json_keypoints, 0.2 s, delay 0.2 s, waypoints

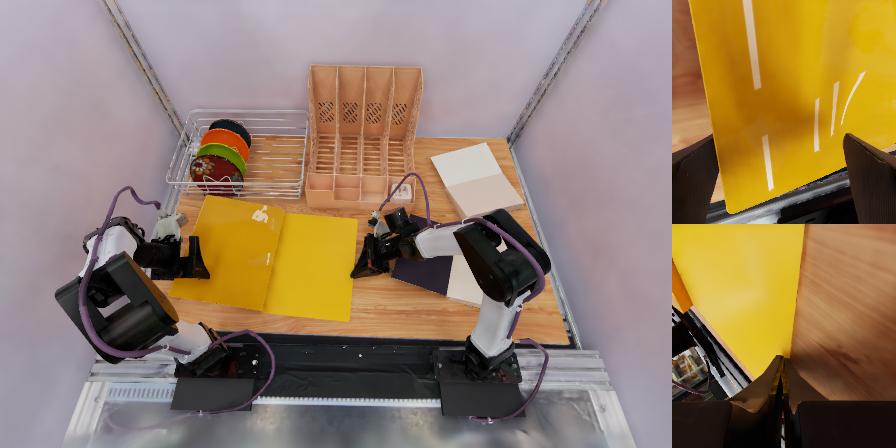R 236 -23 14, 1 76 -64, -1 -64 -76, 0. L 204 402 71, 32 -32 -89, -7 -95 31, 83. Camera -108 14 855, 51 2 -86, 1 -100 -1
{"right": {"points": [235.3, -115.0, 91.0, 236.1, -16.8, 21.4, 235.9, -29.7, 6.1]}, "left": {"points": [166.2, 440.1, 178.0, 200.3, 352.9, 86.9, 207.8, 450.6, 54.6]}}

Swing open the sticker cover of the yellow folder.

{"right": {"points": [233.6, -118.2, 87.9, 234.5, -22.8, 14.5, 233.9, -36.3, -0.3]}, "left": {"points": [159.6, 434.5, 181.8, 191.4, 343.9, 93.2, 198.2, 440.4, 57.1]}}
